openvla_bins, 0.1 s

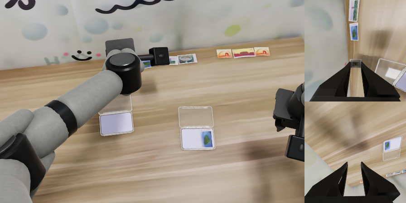R 287 57 792, 0 51 86, -96 -24 14, 35. L -76 -90 952, -7 2 100, 13 99 -1, 27. Camera 830, 0 -52 -86

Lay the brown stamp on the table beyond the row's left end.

128 128 128 128 128 128 99 126 127 129 130 128 126 70
